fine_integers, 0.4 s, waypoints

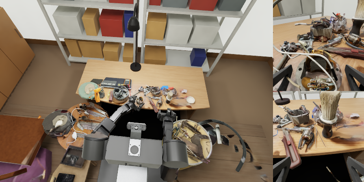R 436 -230 78, 92 0 -39, -1 -100 -3, 99. L 548 -1 33, 70 -69 -18, -70 -71 0, 96. Camera -190 -6 1283, 56 3 -83, 9 -100 2
43578,-22960,7787,-26008,346,-17286,9892,54755,-75,3322,19372,-7988,16184,9602

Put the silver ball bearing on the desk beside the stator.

43575,-22960,7781,-26013,346,-17279,9892,51778,3120,5665,19371,-7976,16132,9622
